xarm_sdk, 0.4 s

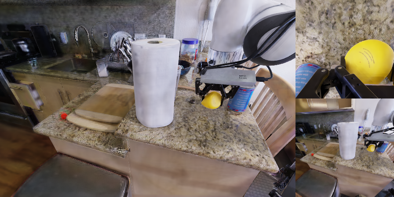R 487 155 53, 6 -13 -99, 79 61 -3, 59. Camera 236 612 365, 71 -46 -53, -55 -83 -2
arm.set_servo_cartesian([486.8, 154.9, 53.4, -178.1, 7.9, 127.6])
arm.set_gripper_position(587)

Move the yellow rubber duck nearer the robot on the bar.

arm.set_servo_cartesian([464.9, 157.2, 18.4, -179.0, 9.6, 130.8])
arm.set_gripper_position(187)
